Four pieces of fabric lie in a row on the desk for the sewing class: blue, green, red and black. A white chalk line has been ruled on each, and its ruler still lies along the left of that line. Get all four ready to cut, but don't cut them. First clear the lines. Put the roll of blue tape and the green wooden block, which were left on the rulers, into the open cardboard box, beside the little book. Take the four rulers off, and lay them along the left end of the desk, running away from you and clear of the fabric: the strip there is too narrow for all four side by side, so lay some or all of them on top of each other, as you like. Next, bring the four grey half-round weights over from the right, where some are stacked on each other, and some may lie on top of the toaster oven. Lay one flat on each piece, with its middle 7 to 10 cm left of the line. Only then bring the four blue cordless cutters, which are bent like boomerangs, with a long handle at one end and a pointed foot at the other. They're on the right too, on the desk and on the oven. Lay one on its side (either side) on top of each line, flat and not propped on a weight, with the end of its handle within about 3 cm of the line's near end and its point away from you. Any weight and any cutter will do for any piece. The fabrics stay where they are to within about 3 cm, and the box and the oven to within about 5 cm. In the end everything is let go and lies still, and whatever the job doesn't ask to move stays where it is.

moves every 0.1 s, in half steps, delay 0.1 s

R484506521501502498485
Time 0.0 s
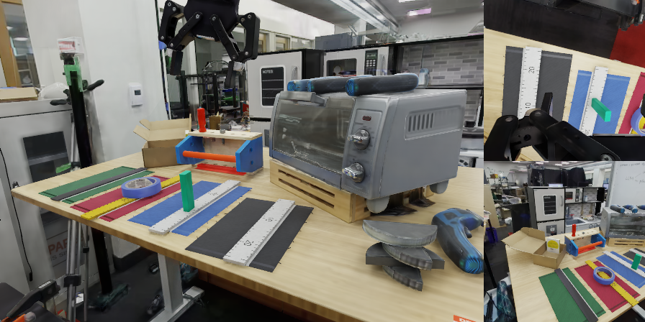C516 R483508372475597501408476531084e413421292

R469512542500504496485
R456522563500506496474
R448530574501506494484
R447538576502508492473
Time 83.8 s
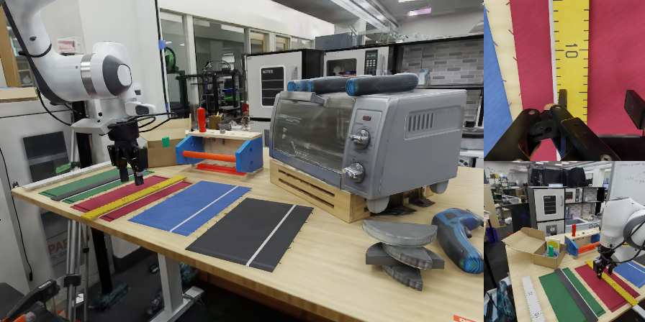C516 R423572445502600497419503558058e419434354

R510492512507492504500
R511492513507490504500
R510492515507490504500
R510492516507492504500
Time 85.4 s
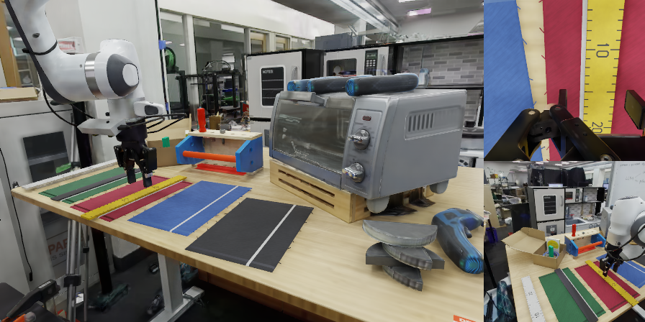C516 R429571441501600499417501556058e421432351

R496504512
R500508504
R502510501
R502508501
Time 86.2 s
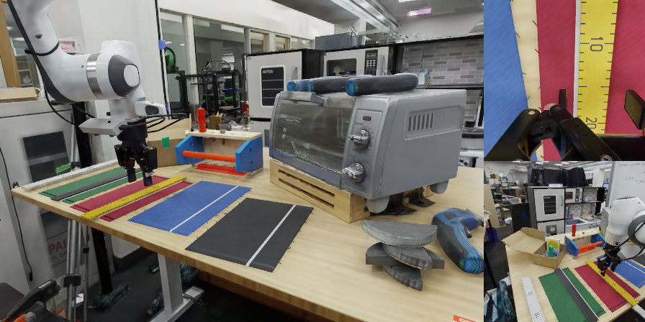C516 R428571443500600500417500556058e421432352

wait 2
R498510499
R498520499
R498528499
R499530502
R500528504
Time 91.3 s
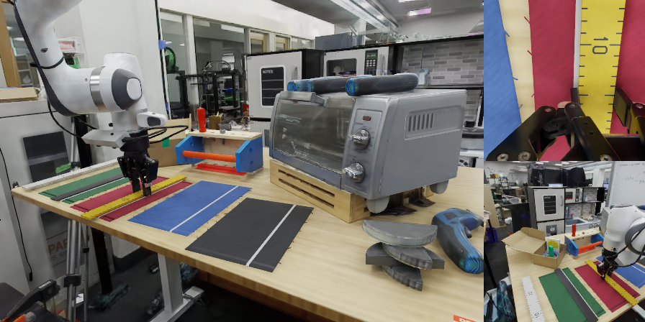C516 R428577444501600500417501555036e421435356

R449394523
R430408535
R417426542
R411444548
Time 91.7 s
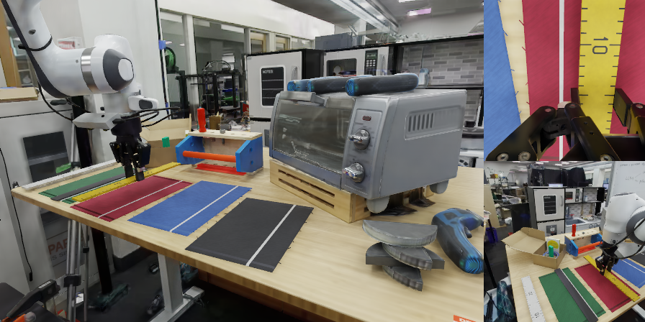C516 R423567447501600500416501555036e419432351

R410456552
R412462556
R412466560
R413468563
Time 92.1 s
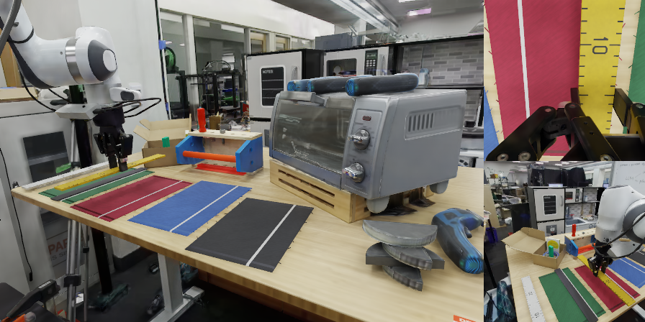C516 R411562452501600500416501555036e415432352

R412470565
R412470565
R409470565
R411472566
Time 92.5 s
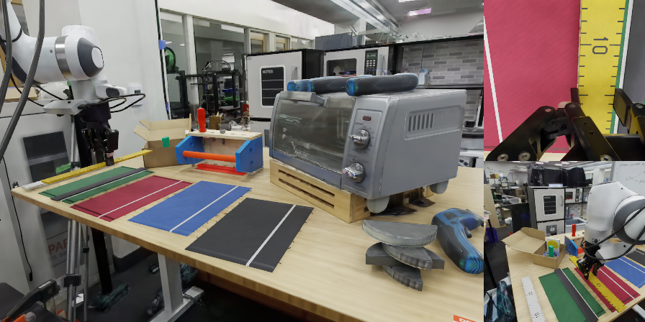C516 R399560459501600500416501555036e412435356

R410472568
R413476572
R414478574
R414482577
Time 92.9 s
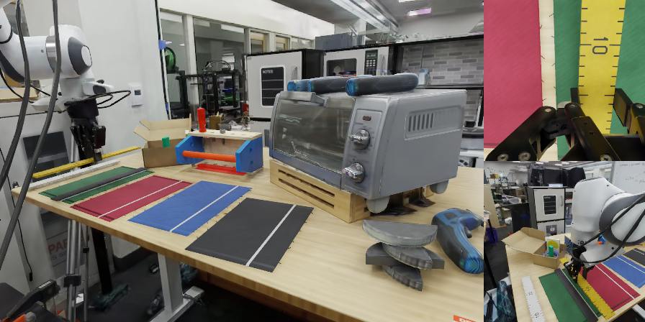C516 R388558466502600501416501555036e409439361

R415486580
R416488582
R417490585
R419490586
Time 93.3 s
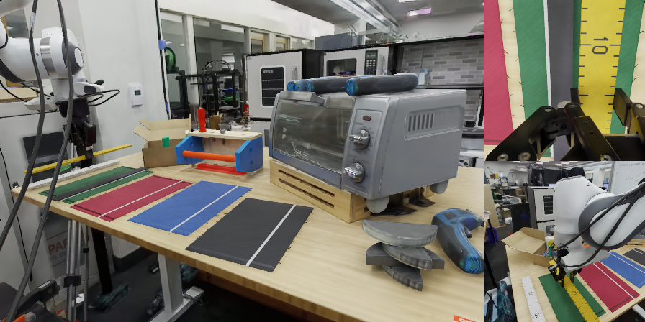C516 R378558475502600500416502555036e405447368

R420490587
R420494587
R420496589
R423510586
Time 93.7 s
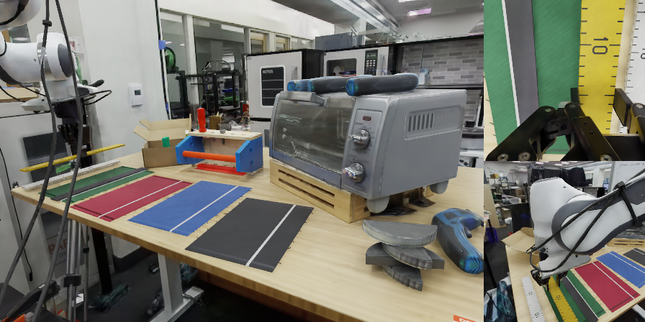C516 R368560485502600500416502555036e400458375

R428520582
R449516563
R461522552
R472524540
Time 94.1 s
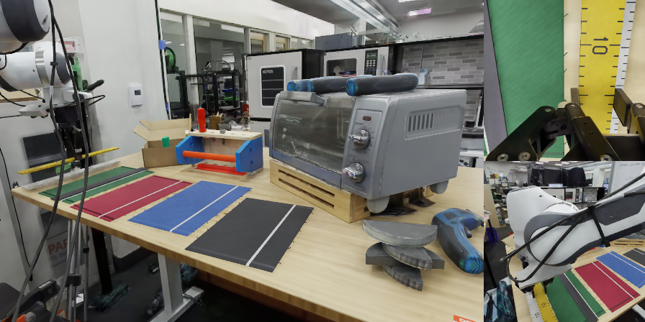C516 R359565493502600499416502554036e395473382

R478520534
R482512526
R484506521
R487500516
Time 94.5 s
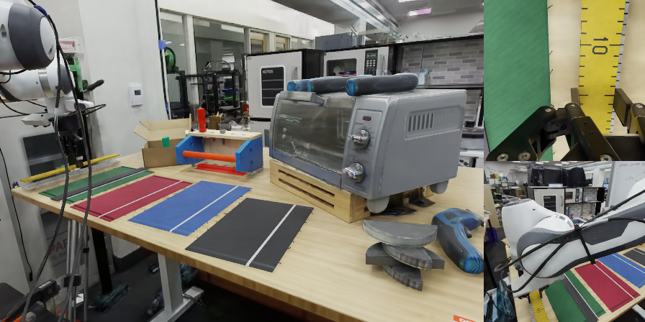C516 R357572497502600500416502555036e394483385

R490496511
R491494509
R491488509
R493486510
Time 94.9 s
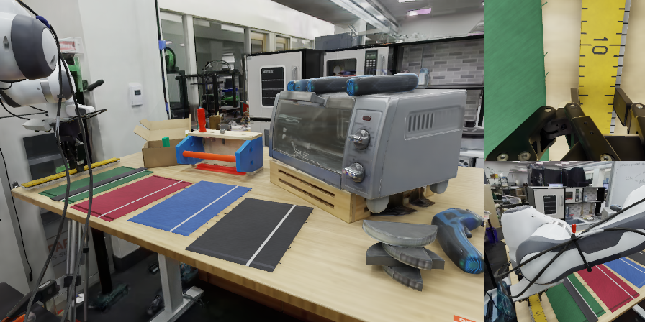C516 R357575497502600499416502555036e393486386

R493488510
R493488510
R493490510
R491490509
R491490509
R492490507
R492490507
R492490507
R492490507
R492490507
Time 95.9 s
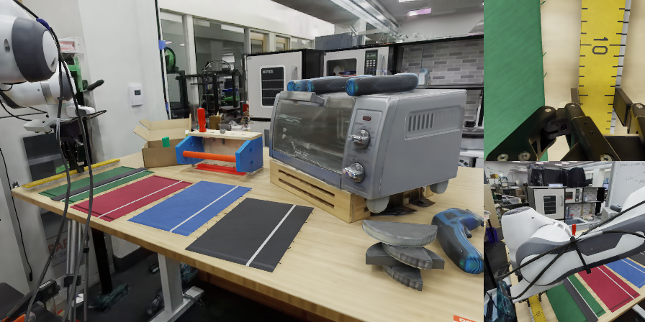C516 R357576498502600499416502555036e393487386

R493490505
R495492502
R496492500
R495494497
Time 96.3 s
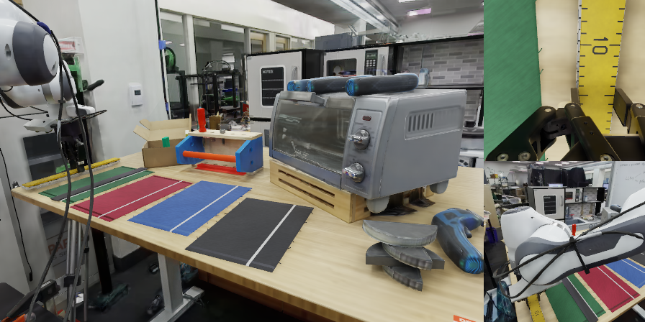C516 R357575499502600501416501555036e393489386

R496494495
R497498496
R497500496
hold
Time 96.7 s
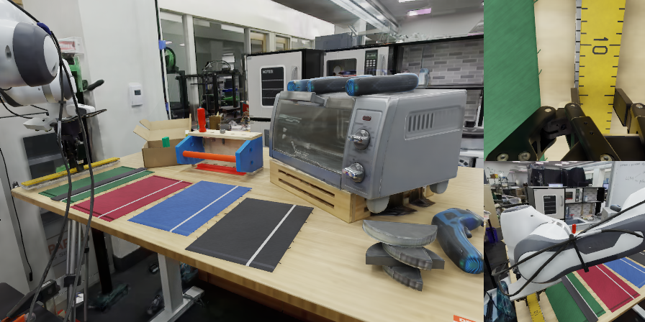C516 R356575499501600500417501555036e393489386

hold
hold
R501500498499498502518
R501500498499498502518
R501500498500498500518
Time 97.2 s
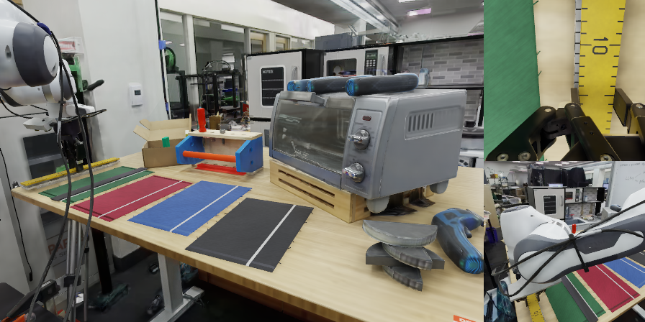C516 R356575499501600500417501555039e393489386

R503500499500498500511
hold
hold
hold
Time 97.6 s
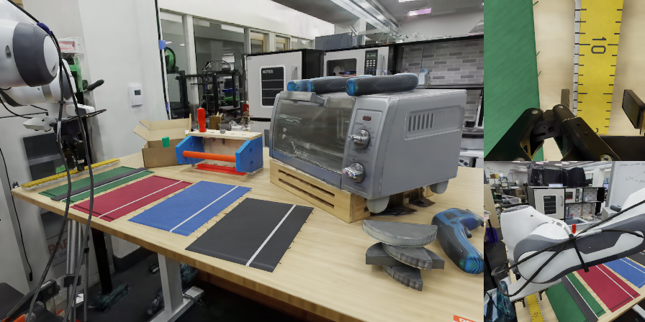C516 R356575499500600500417500555054e393489386

hold
hold
hold
hold
hold
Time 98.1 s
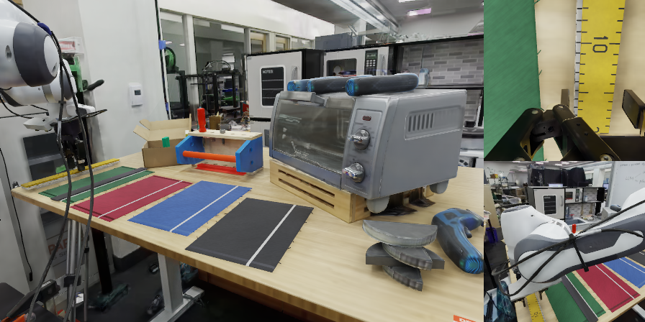C516 R356575499500600500416501555054e393489386

R505472494
R511446492
R533440476
R552444462
